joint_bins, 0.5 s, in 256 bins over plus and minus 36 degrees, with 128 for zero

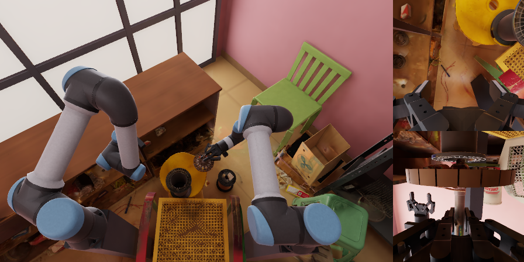R joints -180 3 62 -65 -35 0, 445 -60 326, -57 82 0, -82 -57 1, 15. L joints -207 -27 132 -195 -91 16, 399 338 371, 0 -2 -100, -68 -73 2, 85. Camera -123 -17 1588, 51 1 -86, 2 -100 0

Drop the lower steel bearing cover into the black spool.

128 128 128 128 128 128 0 144 161 105 102 110 141 255
